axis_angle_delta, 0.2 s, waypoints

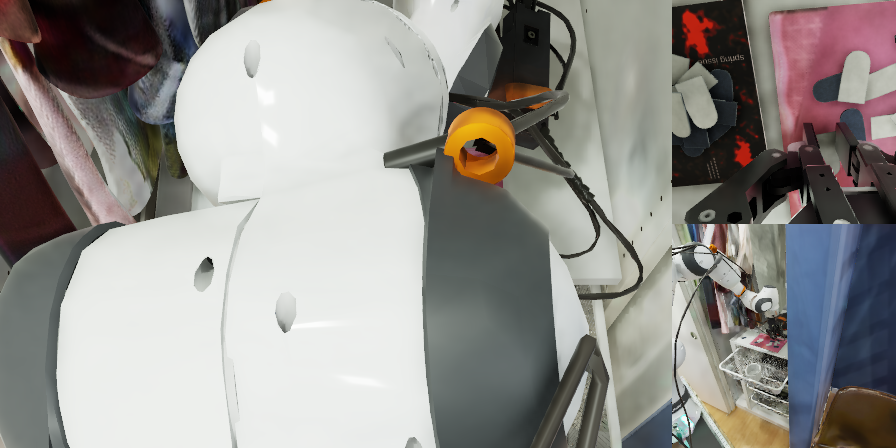R 634 138 28, 2 2 -100, -98 -19 -2, 20. Camera 149 61 869, 41 15 -90, 31 -95 -2

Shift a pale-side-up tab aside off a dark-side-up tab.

position: -0.1 0.1 -0.7; rotation: -0.55 0.64 -0.54 2.0; gripper: 0.0
